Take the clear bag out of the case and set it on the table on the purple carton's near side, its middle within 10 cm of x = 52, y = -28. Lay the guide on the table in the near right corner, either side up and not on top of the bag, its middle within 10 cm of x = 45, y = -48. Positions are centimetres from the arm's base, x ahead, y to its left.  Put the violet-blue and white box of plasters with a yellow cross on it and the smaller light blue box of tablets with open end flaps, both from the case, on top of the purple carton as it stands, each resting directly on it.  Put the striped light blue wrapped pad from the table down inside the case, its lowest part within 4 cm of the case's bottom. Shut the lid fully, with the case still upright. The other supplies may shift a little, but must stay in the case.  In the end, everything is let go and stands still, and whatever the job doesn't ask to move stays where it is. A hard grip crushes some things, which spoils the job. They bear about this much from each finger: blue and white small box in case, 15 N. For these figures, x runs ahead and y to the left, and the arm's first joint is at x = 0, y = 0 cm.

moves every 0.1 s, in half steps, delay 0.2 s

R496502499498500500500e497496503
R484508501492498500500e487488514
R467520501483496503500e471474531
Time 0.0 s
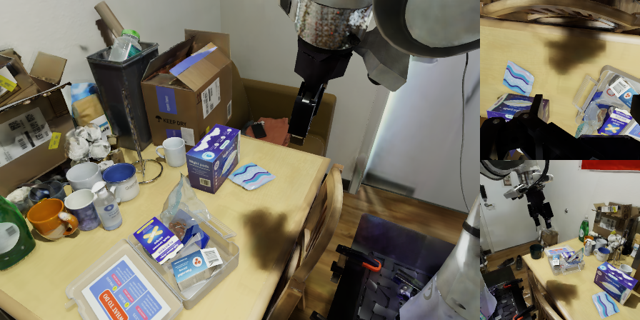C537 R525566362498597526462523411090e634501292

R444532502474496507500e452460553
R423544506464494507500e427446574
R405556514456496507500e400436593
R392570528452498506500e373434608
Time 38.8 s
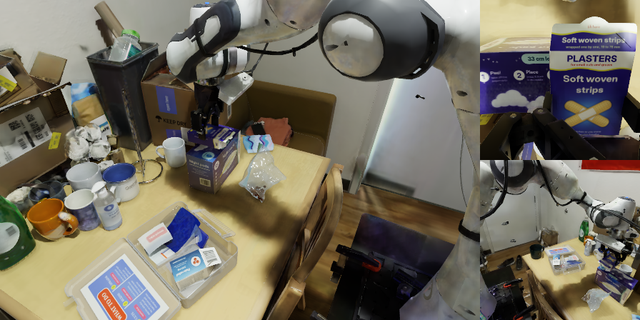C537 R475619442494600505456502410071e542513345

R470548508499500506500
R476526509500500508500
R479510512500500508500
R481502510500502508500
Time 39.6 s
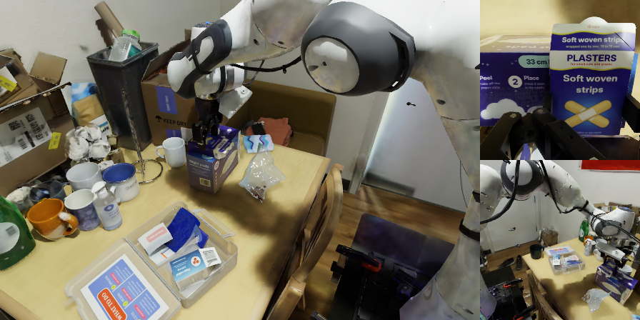C537 R473629443493600505458502409072e539518348

R490502506499500504507
R495502503
hold
hold
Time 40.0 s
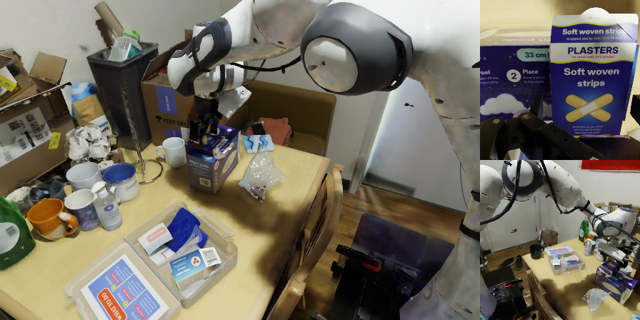C537 R471629444491599504457500410090e539519349

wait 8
R500486498
R500472498
R501446486500498498487
R502422470501494496487
R506426424504482493489
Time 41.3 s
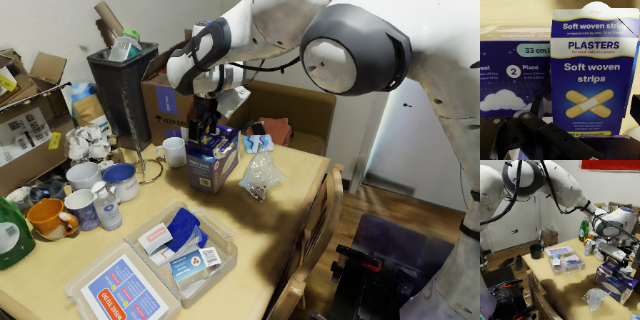C537 R471628445490599505458500409090e539519349

R509442383505472487500
R514466337506462483500
R520486312506456483500
R524494305508452483500
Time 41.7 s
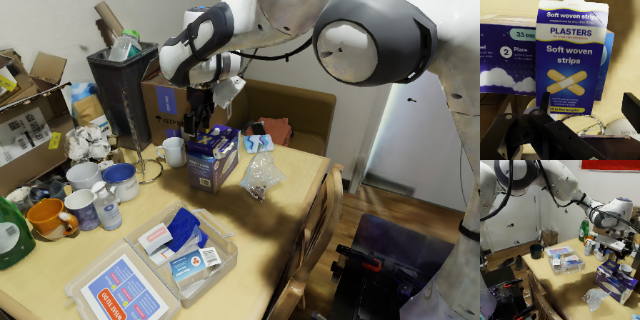C537 R467619437491599507466503406076e542513343

R528496303510452484500
R531494306509452486500
R531492308509452486500
R530494312509454488500
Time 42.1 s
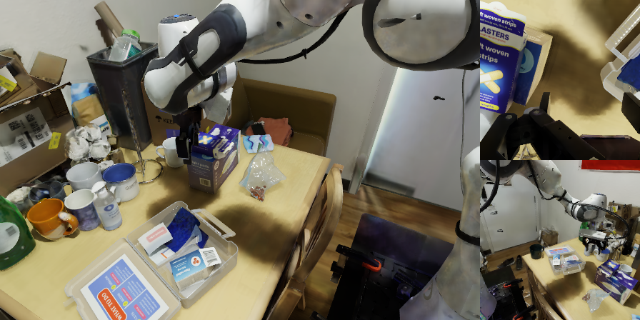C537 R465618411498600510491510401076e547504331

R527496316511456488500
R526516321511458488500
R523538327508460490500
R523568345508464491500
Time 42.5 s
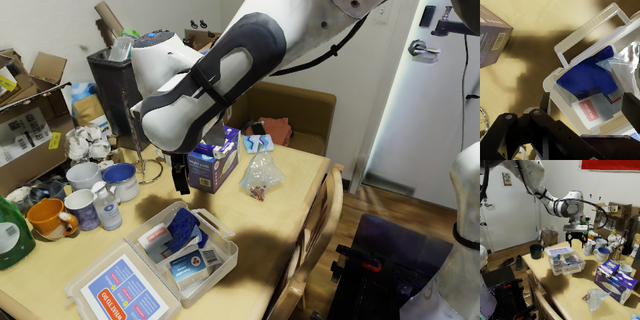C537 R465619383503599515518514403076e554498322

R521592363508470491500
R520598396508478493500
R517598422508484493500
R512578452507490495500
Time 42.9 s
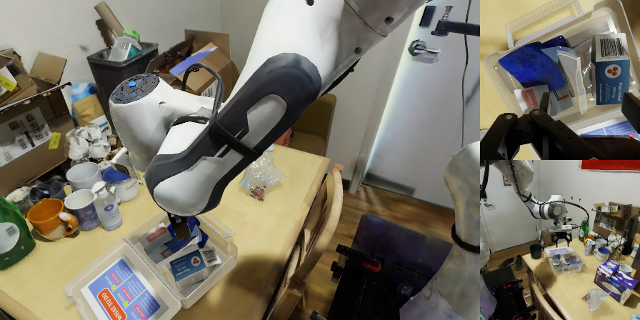C537 R465628359504598518538515409076e556497317

R511560470507494497500
R507534485506498499500
R508516493
R509504498
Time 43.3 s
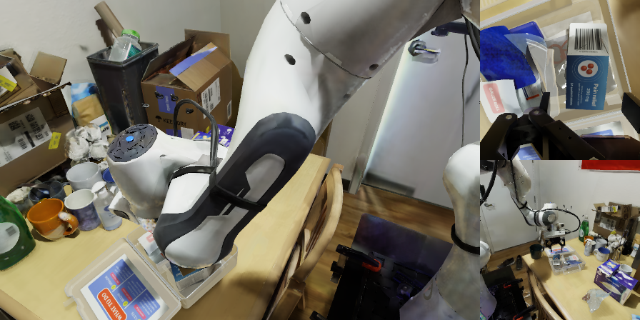C537 R466640350505598520545515412076e550500313

R508500500
R508498500
R509498498
R509498498
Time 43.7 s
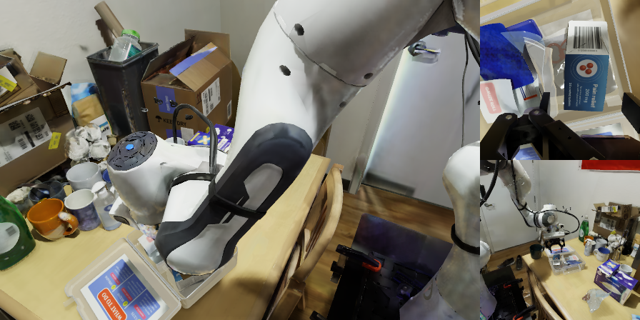C537 R466641350505598521546516413076e549501312

R507498497
R506496499
R504494501
R502494502
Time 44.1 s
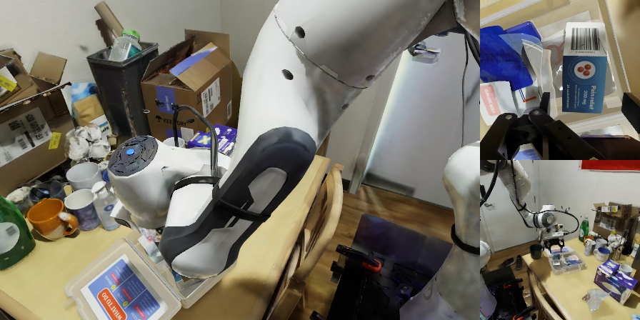C537 R467642349505597522545517412076e549501312

R502496500
hold
hold
hold
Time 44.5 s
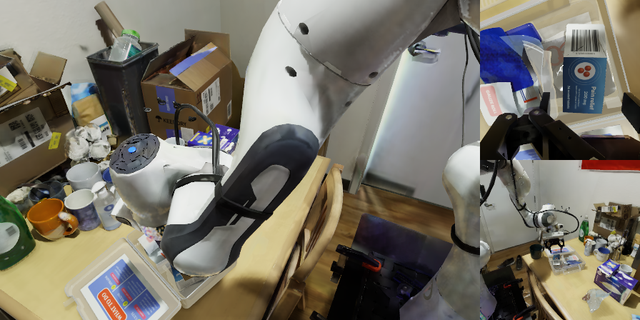C537 R467641350505597522544517412076e550501312

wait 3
R497514505497498497500
R494528507495498497500
R496546511493498496500
R493562513493498496500
R491572512494498499500
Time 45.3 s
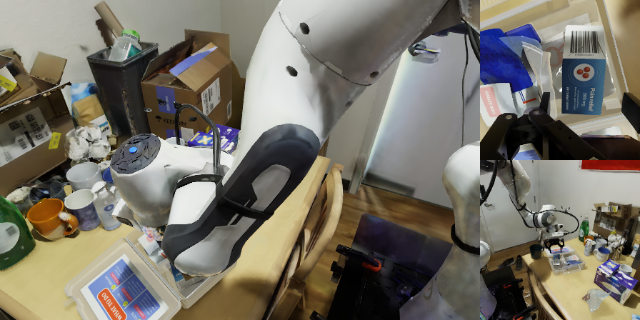C537 R468642350505598521545517412076e550501312

R489576512
R488572510
R488568510
R484550507
